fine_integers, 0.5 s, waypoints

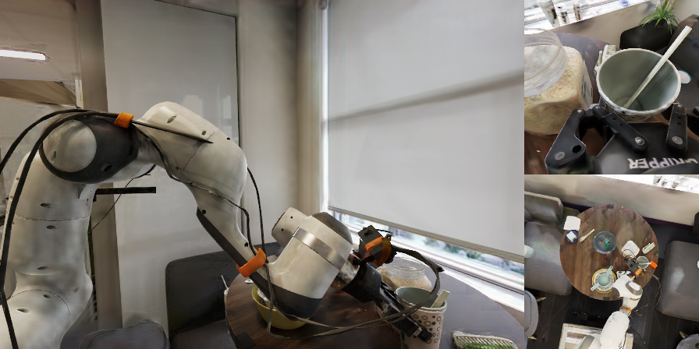R 667 -250 77, 66 -46 -60, -57 -82 0, 78. Camera 171 -556 418, 44 89 -7, 90 -44 -2
66668,-24985,7677,24719,-7734,12381,7797

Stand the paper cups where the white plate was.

65882,-24767,8888,24730,-7815,12324,7870
